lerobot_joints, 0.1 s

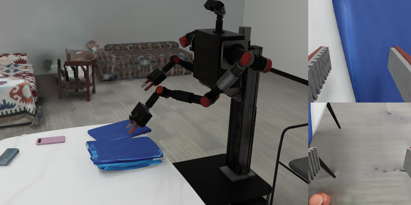R joints 67 -78 -65 -136 29 64 -8, 318 -411 172, 80 -2 -61, -2 -100 1, 70. L joints -110 -124 138 -51 35 65 -66, 542 -19 54, 61 -10 -79, 1 -99 13, 47. Camera 1029 1741 888, -32 -88 -34, -94 34 0
{"right_j1.pos": 66.5, "right_j2.pos": -78.3, "right_j3.pos": -64.8, "right_j4.pos": -135.8, "right_j5.pos": 29.1, "right_j6.pos": 64.4, "right_j7.pos": -8.3, "right_grip.pos": 100, "left_j1.pos": -110.3, "left_j2.pos": -123.6, "left_j3.pos": 138.0, "left_j4.pos": -51.4, "left_j5.pos": 34.7, "left_j6.pos": 64.9, "left_j7.pos": -65.6, "left_grip.pos": 67}

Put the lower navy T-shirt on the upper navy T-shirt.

{"right_j1.pos": 66.5, "right_j2.pos": -78.3, "right_j3.pos": -64.8, "right_j4.pos": -135.8, "right_j5.pos": 29.1, "right_j6.pos": 64.4, "right_j7.pos": -8.3, "right_grip.pos": 100, "left_j1.pos": -111.0, "left_j2.pos": -122.4, "left_j3.pos": 140.8, "left_j4.pos": -51.0, "left_j5.pos": 32.8, "left_j6.pos": 64.7, "left_j7.pos": -67.8, "left_grip.pos": 67}
